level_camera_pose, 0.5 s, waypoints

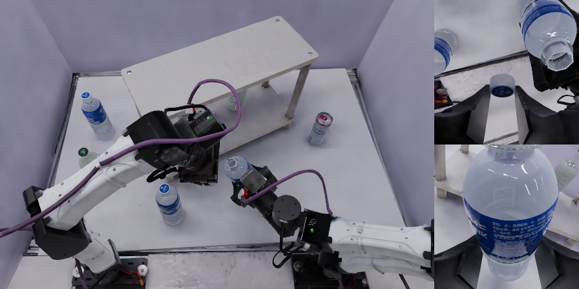R 72 753 376, -57 9 82, 74 -38 56, 57. L -21 659 317, 27 91 32, 96 -24 -12, 29. Camera 942, 0 85 53, 100 0 0
R518688344443509582574462556057 L495665329527591532596476488029

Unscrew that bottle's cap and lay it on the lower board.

R533643366441511580578482560016 L493693346505578562599491504000
